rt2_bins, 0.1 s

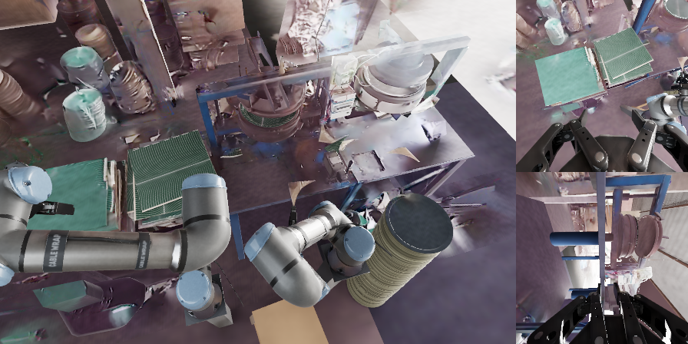R 291 -175 -15, 93 -37 1, -1 0 100, 28. L 247 608 515, 30 -10 -95, -30 -95 0, 88. Camera -231 138 1261, 52 -13 -85, -26 -97 0

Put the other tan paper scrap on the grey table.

0 132 127 128 128 128 128 175 128 128 128 128 128 128 0
